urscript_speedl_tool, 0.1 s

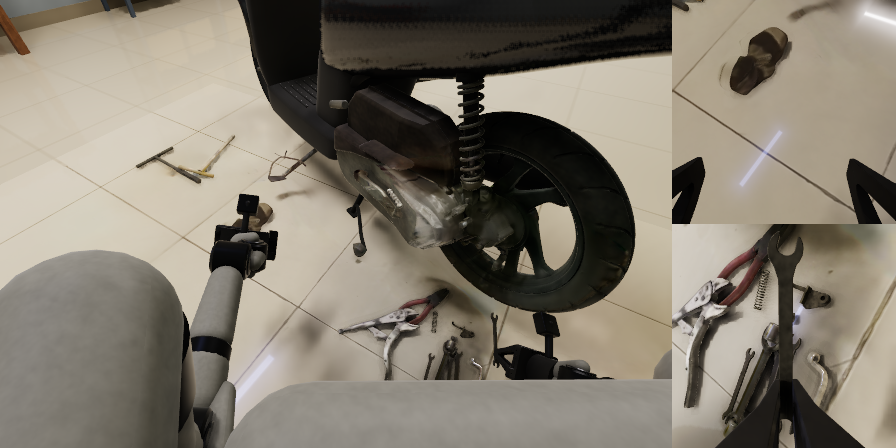R 354 726 300, -34 71 62, 89 46 -4, 7. L -214 603 534, -11 64 76, 98 18 0, 89. Base. Camera 849, -1 72 69, 100 1 0

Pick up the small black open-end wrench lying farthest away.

speedl(in_tool([-0.066, 0.056, 0.041, -0.40, -0.40, -0.47]), a=5) # right
rq_move(255) # right
speedl(in_tool([0.000, 0.000, 0.000, 0.00, 0.00, 0.00]), a=5) # left
rq_move(3) # left
set_base([0.000, 0.000, 0.00])
